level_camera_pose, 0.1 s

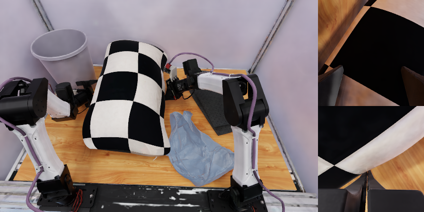R 37 650 571, -77 58 26, 50 29 82, 0. L -279 627 605, 43 29 85, -23 -88 42, 87. Camera 712, 0 78 62, 100 -1 0
R509663393423558526550529582000 L430657401543529585477412542087

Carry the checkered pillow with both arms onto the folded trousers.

R506653392420554526545526585000 L436651400552524582477412541087
